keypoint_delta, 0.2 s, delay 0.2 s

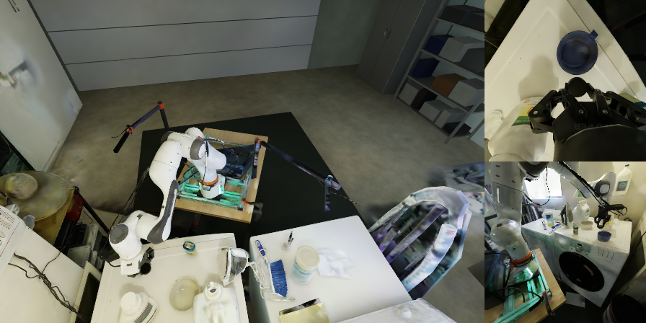R -455 1115 411, -3 100 2, 57 0 82, 49. Camera 1206, 0 71 71, 100 0 0

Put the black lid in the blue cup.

R436505547532501529485501463
